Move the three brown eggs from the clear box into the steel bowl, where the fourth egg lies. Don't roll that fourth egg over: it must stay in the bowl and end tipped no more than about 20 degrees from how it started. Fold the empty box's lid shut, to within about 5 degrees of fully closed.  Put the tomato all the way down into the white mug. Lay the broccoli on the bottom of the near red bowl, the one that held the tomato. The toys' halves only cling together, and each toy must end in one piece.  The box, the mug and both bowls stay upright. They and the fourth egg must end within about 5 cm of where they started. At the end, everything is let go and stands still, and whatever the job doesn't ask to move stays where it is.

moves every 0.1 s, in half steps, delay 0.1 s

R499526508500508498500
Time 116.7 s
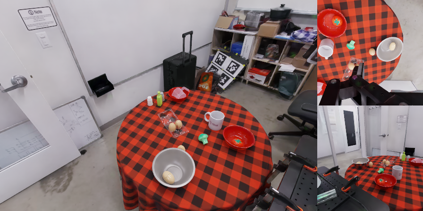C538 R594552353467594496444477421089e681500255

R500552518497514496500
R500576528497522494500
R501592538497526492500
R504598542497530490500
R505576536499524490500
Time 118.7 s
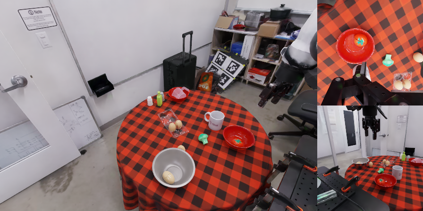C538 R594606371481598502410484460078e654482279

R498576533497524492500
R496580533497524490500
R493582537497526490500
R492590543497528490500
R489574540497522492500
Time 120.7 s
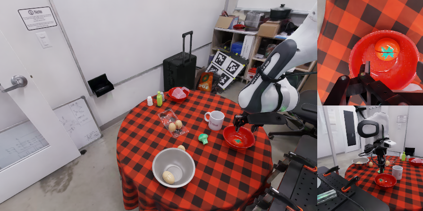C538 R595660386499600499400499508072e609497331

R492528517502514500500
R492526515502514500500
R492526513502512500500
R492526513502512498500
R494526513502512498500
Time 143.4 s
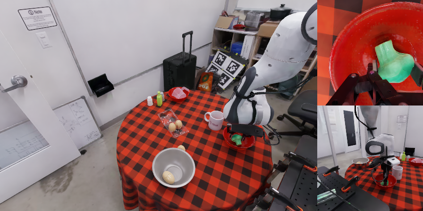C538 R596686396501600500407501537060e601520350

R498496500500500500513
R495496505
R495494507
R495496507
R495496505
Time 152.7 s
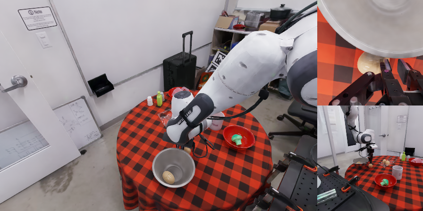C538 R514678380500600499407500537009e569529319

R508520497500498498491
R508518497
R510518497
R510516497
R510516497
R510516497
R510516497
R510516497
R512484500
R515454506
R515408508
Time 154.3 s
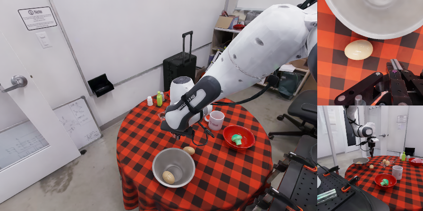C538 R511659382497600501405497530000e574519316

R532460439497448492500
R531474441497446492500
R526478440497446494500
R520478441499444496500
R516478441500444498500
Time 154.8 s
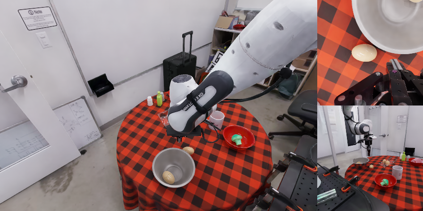C538 R512657373500600500400500498000e577513314

R515478444500444498500
R515478446500444498500
R516478450500444500500
R516478452500442500500
R518478451502442500500
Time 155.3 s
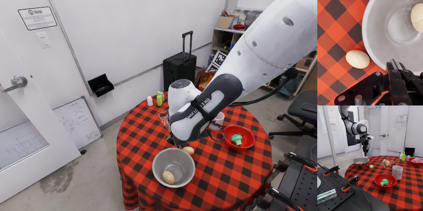C538 R511657364500600499407500464000e578511312

R518478451502442500500
R517478449502444500500
R517480449500444500500
R516480452500444500500
R516482453502444500500
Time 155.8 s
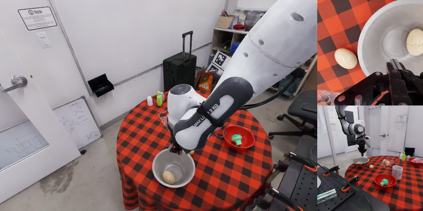C538 R510657355501600499425500434000e579509312

R516482455502444500500
R517486459502444500500
R517490463502444500500
R518518471502458500500
R519544475502474500500
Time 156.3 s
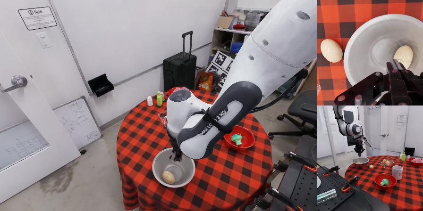C538 R509659348500600499450500413000e579509312

R518542483502486500500
R517554490502490500500
R514558496502492500500
R510542501
R504542503
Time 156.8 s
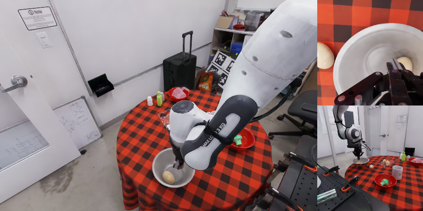C538 R512669346500600499454500411000e576513314

R499538504
R497536504
R496530503
R497526504
R497520504
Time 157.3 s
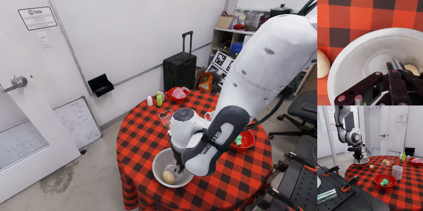C538 R512676346501600499454500411000e573518315

R497516504
R499516504
R498516502
R498516502
R498512502
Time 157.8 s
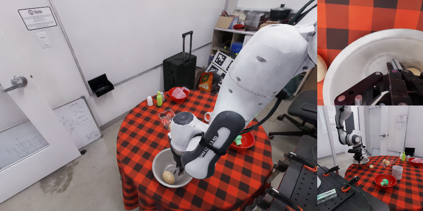C538 R512680346501600499454500411000e572521316

R498506502
hold
R499496504
R499494504
R500496502
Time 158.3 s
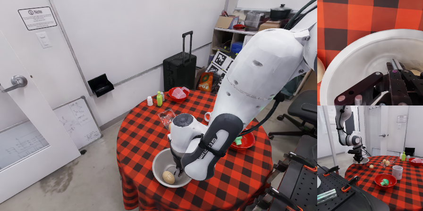C538 R511681346500600500455500411000e571523316

R502496502
R502496500
R502496500
R502496500
R502496500
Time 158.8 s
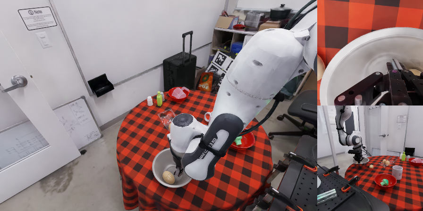C538 R511681346500600500456500410000e571523316

R502496500
R502496500
R502496500
R502496500
R502496500
R504496499
R504498499
R504498499
R506500499
R506500499
R504500499
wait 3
R502472500
R502446500
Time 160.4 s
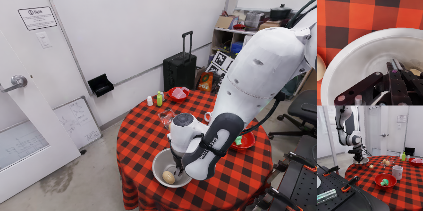C538 R511680346500600500456500410000e573520316

R505406505
R511374511
R531388532501492508514
R545416551502482518512
R548456544502482516509
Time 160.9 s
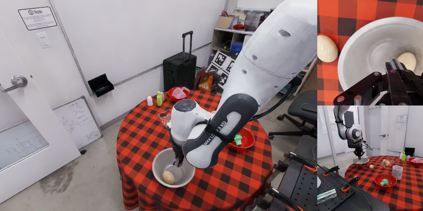C538 R511662351495600502459500409012e580511317

R550486554503478520512
R544500557503474526512
R533504554503474526512
R536504562504474528515
R535502570506474529512
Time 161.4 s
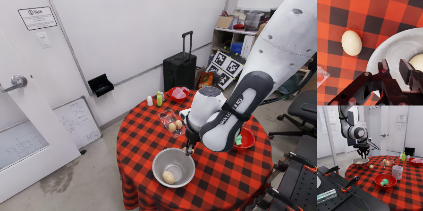C538 R521660363481598502472497404025e592507329

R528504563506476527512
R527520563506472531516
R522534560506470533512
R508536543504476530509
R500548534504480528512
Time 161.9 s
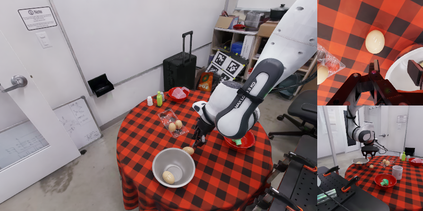C538 R530661375464593502489498401049e608511346

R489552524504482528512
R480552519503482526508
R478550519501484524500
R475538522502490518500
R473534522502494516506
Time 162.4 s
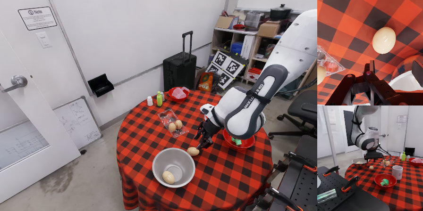C538 R533668376454589498500498400060e620522359

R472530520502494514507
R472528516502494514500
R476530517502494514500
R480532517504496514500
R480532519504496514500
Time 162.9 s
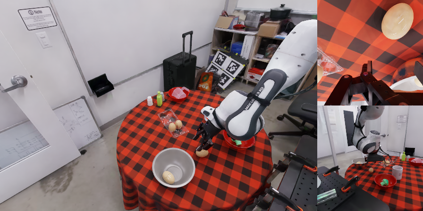C538 R532671377450586497505499400067e624529363

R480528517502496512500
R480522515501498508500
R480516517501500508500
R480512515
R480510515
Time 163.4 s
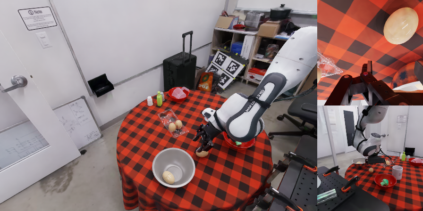C538 R532673377447585496506499400067e627533365

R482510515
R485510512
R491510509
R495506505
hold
